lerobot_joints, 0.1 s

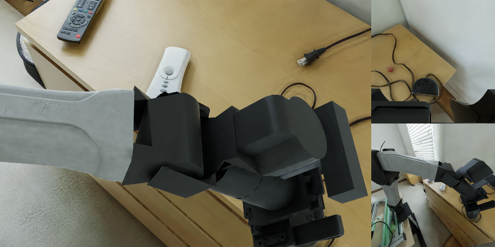R joints -47 114 97 -28 0 0, 384 354 125, 53 49 -69, 68 -74 0, 74. Camera 406 127 662, -33 39 -86, 76 65 0
{"j1.pos": -47.3, "j2.pos": 113.6, "j3.pos": 97.3, "j4.pos": -27.7, "j5.pos": 0.1, "j6.pos": 0.1, "grip.pos": 100}

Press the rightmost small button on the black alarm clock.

{"j1.pos": -47.3, "j2.pos": 110.6, "j3.pos": 95.4, "j4.pos": -29.0, "j5.pos": 0.2, "j6.pos": -0.1, "grip.pos": 100}
